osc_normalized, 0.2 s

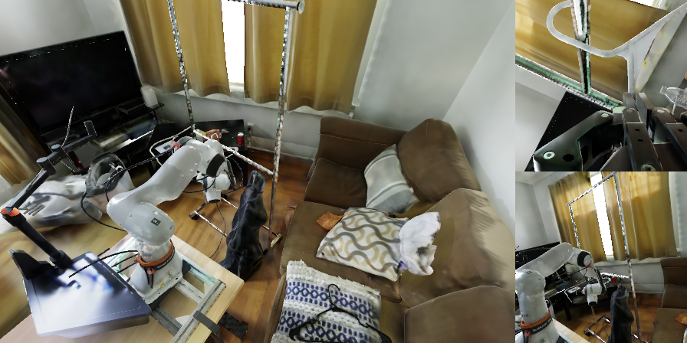R 672 357 308, 69 69 22, 39 -9 -92, 6. Camera -196 -585 1303, 62 40 -68, 54 -84 0

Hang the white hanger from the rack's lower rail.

[0.004, -0.001, -0.030, 0.003, -0.010, 0.005, 0.99]
